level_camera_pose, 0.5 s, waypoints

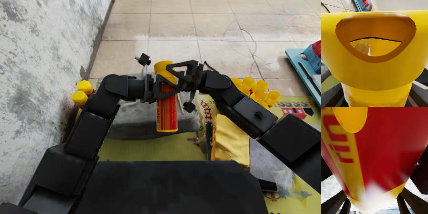R 22 329 310, -96 -22 14, 15 -91 -39, 64. L 35 358 257, 96 27 11, 29 -87 -39, 64. Base. Camera 775, 0 87 49, 100 0 0
R506582327404478514515409461064 L509590314596527511529413461064 B500500500

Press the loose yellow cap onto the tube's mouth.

R506583326403478515514409461059 L509590314596527512529413461058
